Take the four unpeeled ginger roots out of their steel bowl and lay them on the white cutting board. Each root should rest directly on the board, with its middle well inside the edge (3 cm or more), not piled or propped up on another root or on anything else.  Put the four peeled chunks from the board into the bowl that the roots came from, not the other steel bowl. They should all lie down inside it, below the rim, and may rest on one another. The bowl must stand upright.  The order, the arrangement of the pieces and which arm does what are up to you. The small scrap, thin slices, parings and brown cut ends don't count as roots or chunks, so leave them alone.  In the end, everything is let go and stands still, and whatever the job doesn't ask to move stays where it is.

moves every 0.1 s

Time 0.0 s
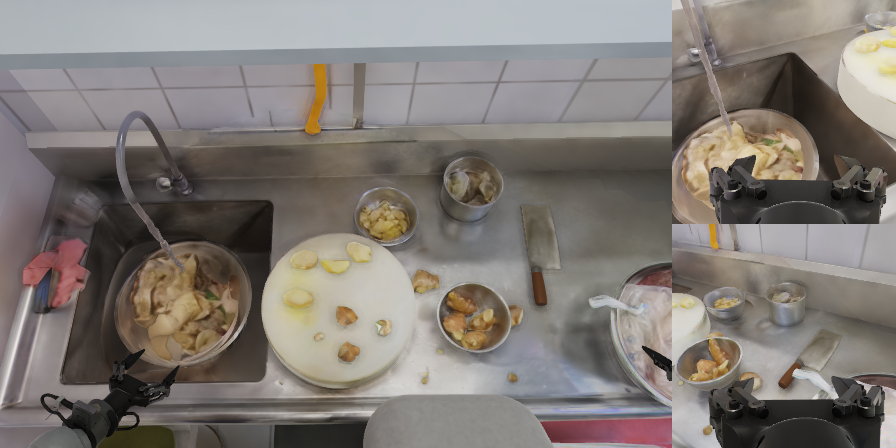C563 R650749317459556571587501549090e629724190 L397785314531560574592502460090e425761191

R487508504499492495468
R475517509497484489468
R461524513495477485478e521468513
R455528515494474482495e524461519
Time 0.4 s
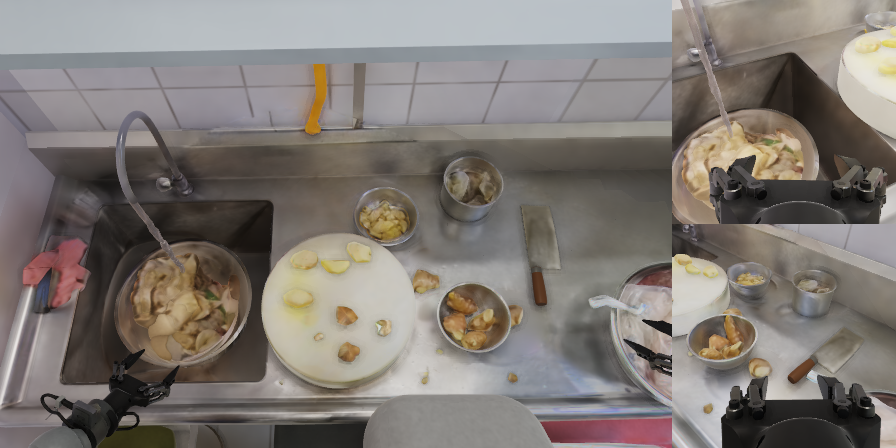C563 R640755321454566559572489568059e634718195 L397785314531560574592502460090e425761191

R452533514493472481500
R451532515494472481500
R451530516494472481500
R450529516494471482500e525471549
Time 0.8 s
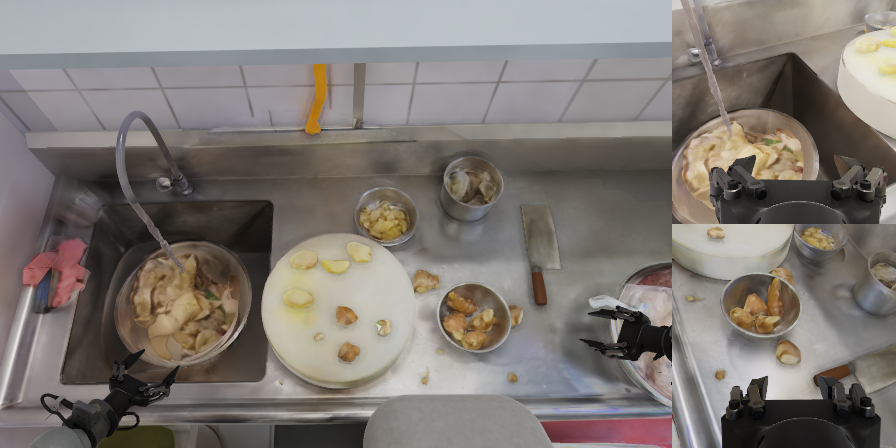C563 R621768327457583536537480591059e643708208 L397785314531560574592502460090e425761191

R450529517494471482500e523472556
R451531515493471481500
R450529516494471481500
R449530515494471481500
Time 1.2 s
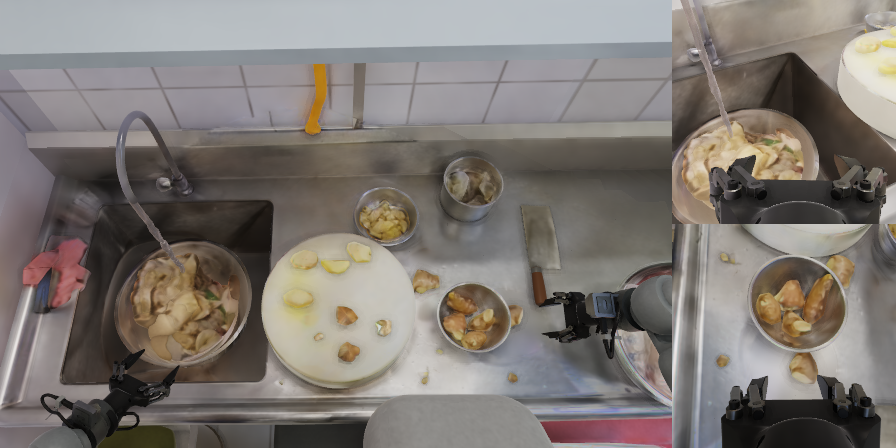C563 R604780333472595515494483598059e650700234 L397785314531560574592502460090e425761191

R448530514494470482500
R448530514494470482500
R454527513494474484500
R457524511495476486500
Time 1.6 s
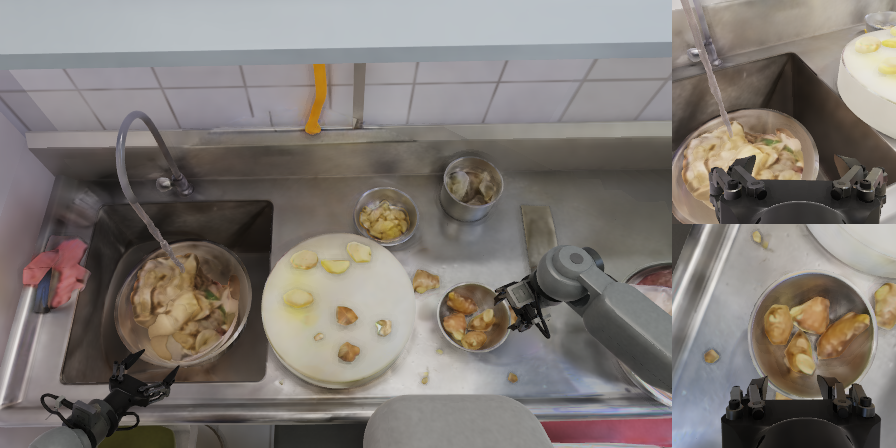C563 R587791339494600501455496589059e647697264 L397785314531560574592502460090e425761191

R475514507497486492500
R488505501498495498500
hold
hold
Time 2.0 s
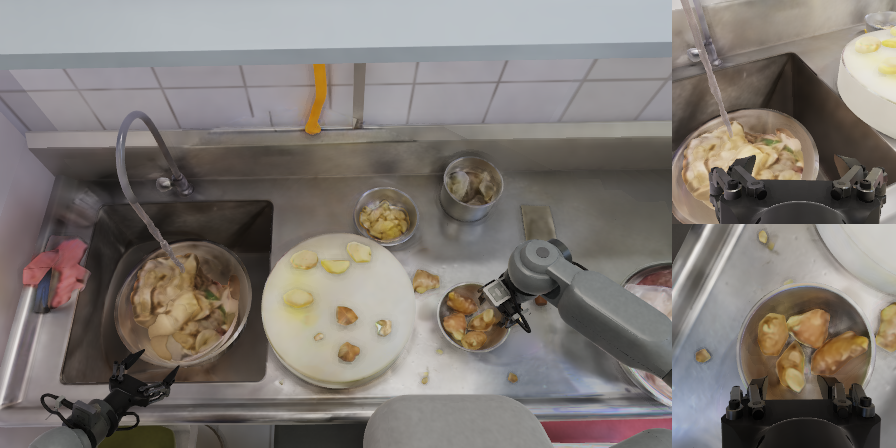C563 R582793340499600499448500585059e644697274 L397785314531560574592502460090e425761191

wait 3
R500513500500498500500
R500525500500495500500
R501532498500494499500
R500534498500494499500
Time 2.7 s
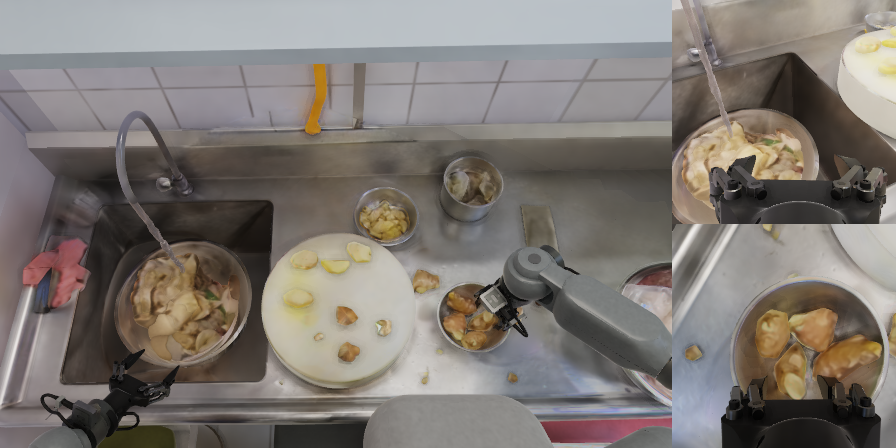C563 R582803340499600500443500582059e643698275 L397785314531560574592502460090e425761191

R499528498499497500500
R500521498e497498508
R500510500e498496505
R501501501
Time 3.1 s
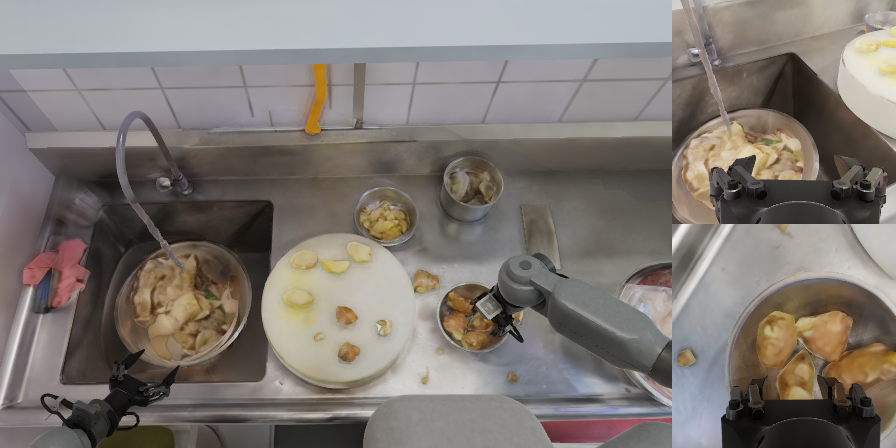C563 R582810339499600498441501581059e642699278 L397785314531560574592502460090e425761191

R500498504
R500499503
R500499503
R499499502
R500499502
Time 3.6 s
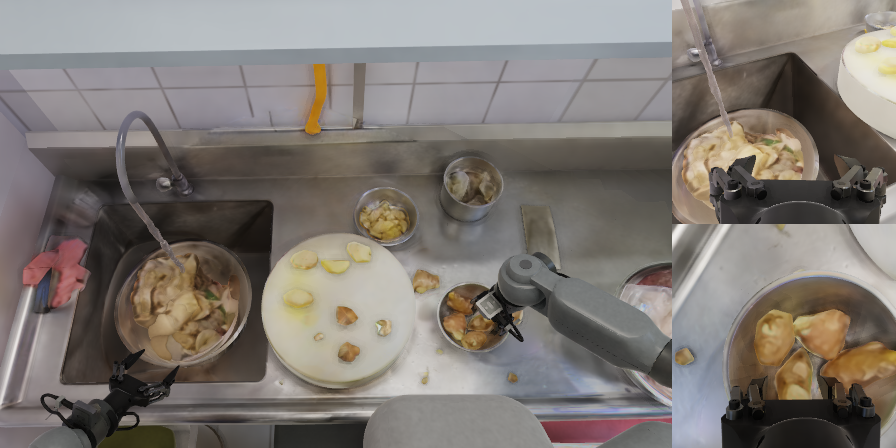C563 R582810339499600499441501581059e642699278 L397785314531560574592502460090e425761191

hold
hold
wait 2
R500500500500500500460
R500499500500500500460
